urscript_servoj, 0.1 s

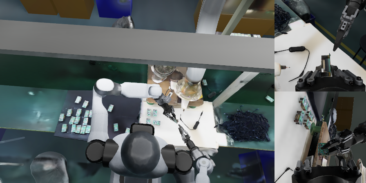R joints -135 75 71 132 -70 40 15, 246 -283 134, 87 43 -25, 16 22 96, 56. L joints 146 82 -99 -85 -63 11 45, 308 -252 118, -42 -59 -69, -82 57 0, 23. Camera -84 15 1270, 46 2 -89, 8 -100 2
servoj([-2.3626, 1.3159, 1.2475, 2.3100, -1.2265, 0.6973, 0.2563]) # right
rq_move(96) # right
servoj([2.5489, 1.4358, -1.7234, -1.4869, -1.1078, 0.1846, 0.7774]) # left
rq_move(190) # left

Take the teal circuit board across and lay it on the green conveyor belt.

servoj([-2.3594, 1.3148, 1.2439, 2.3114, -1.2279, 0.6956, 0.2550]) # right
servoj([2.5503, 1.4350, -1.7262, -1.4861, -1.1059, 0.1849, 0.7769]) # left
rq_move(223) # left
